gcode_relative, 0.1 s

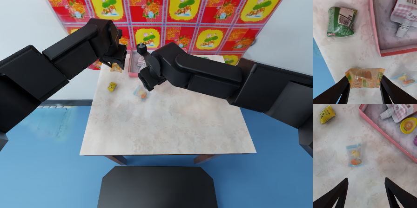R 551 34 104, 26 23 -94, 64 -77 0, 61. L 647 183 85, 8 -4 -100, -18 -98 2, 46. Base. Camera 221 23 518, 49 -1 -87, 1 -100 2

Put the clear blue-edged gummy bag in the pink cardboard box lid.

T1 G91 G1 X-0.7 Y14.1 Z-2.5 A0.0 B0.1 C0.2 S61.2
T2 G91 G1 X4.4 Y8.5 Z3.6 A1.5 B-0.7 C-0.2 S0.0
